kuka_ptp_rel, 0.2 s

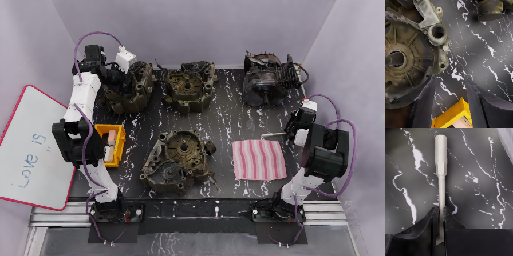R joints -18 98 37 22 2 6, 379 -437 19, 73 -29 -62, -40 -92 -4, 8. L joints 5 108 104 -54 28 37, 453 288 200, 52 -42 -74, -64 -77 0, 40. Camera -183 18 949, 51 0 -86, 0 -100 0

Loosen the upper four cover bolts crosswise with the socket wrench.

R: PTP_REL {A1 -0.01, A2 1.44, A3 -0.12, A4 1.60, A5 -0.20, A6 -0.17}
R: GRIP(0.0)
L: GRIP(40.5)
